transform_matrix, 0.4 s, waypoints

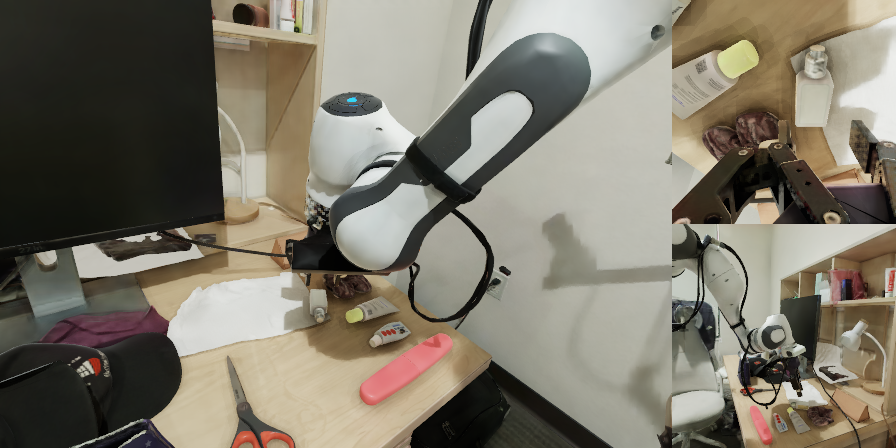R 665 20 77, 26 -22 -94, 66 75 0, 48. Camera 314 406 440, 59 -68 -43, -73 -68 9
matrix: -0.709 0.657 0.256 0.665 0.620 0.754 -0.218 0.020 -0.336 0.004 -0.942 0.077; gripper: 0.048

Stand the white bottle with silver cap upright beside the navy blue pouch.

matrix: -0.716 0.647 0.260 0.673 0.608 0.762 -0.221 0.015 -0.342 0.000 -0.940 0.019
